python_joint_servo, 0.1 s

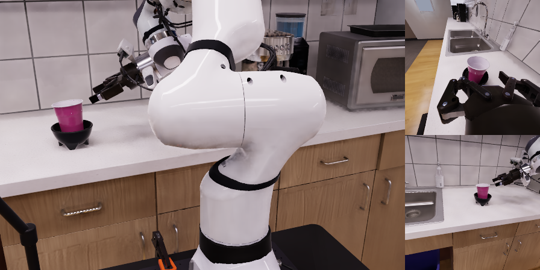R joints -14 40 12 -91 69 118 51, 734 144 336, 22 87 -43, 97 -22 6, 87. Camera -532 246 666, 88 -32 -35, -34 -94 0
arm.servo_j([-0.238, 0.693, 0.201, -1.592, 1.207, 2.058, 0.888])
arm.gripper.move(0.087)

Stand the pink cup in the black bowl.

arm.servo_j([-0.243, 0.531, 0.190, -1.714, 1.167, 2.022, 0.959])
